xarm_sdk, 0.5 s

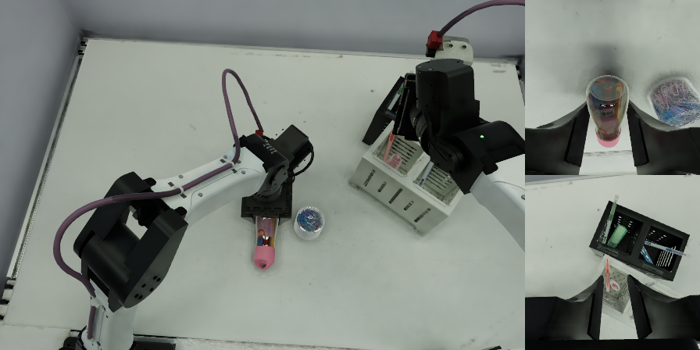R 429 -199 226, 78 -13 -61, -12 -99 5, 33. L 289 49 28, 12 -5 -99, 2 -100 5, 46. Camera 20 51 845, 41 2 -91, 6 -100 1
right.set_servo_cartesian([428.7, -198.6, 225.6, 175.0, -52.4, -2.9])
right.set_gripper_position(316)
left.set_servo_cartesian([289.3, 49.4, 28.4, 177.1, -6.9, 1.3])
left.set_gripper_position(436)

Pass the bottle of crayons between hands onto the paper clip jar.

right.set_servo_cartesian([480.0, -264.7, 194.5, 179.6, -31.5, -28.3])
right.set_gripper_position(417)
left.set_servo_cartesian([287.6, 50.3, 27.5, 177.5, -6.6, 0.9])
left.set_gripper_position(0)
